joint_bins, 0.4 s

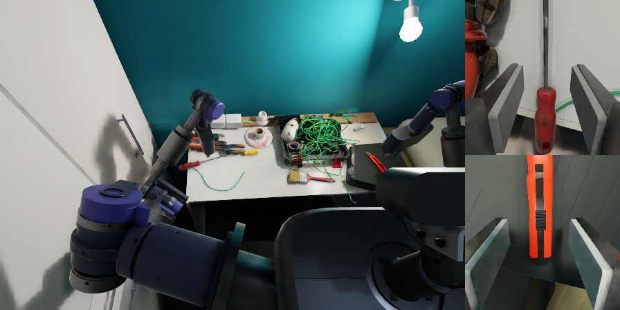R joints 130 -58 -91 -97 39 134 4, 450 -409 127, 0 0 -100, 35 -94 0, 39. L joints 48 80 -67 -88 -29 121 27, 508 324 78, 1 -1 -100, -94 -34 0, 31. Camera -99 214 943, 56 0 -83, 0 -100 0

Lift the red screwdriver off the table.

128 128 128 128 128 128 128 105 142 128 132 138 135 105 132 82
